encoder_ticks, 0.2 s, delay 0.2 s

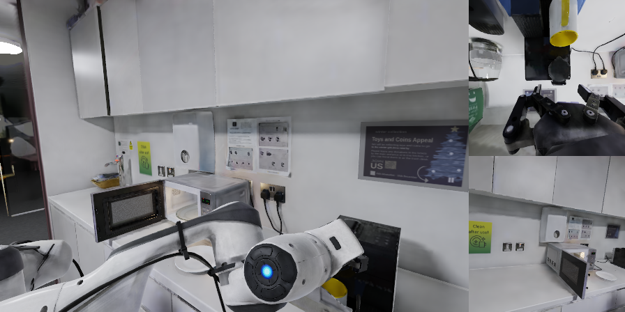R joints -121 77 89 -90 -24 148 -56, 464 -662 255, 94 -7 -34, 8 100 3, 88. Camera -101 -770 560, 80 58 -14, 58 -81 -2
676,2922,3057,1020,1780,3734,1410,88

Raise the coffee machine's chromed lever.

675,2916,3065,1020,1785,3720,1392,88
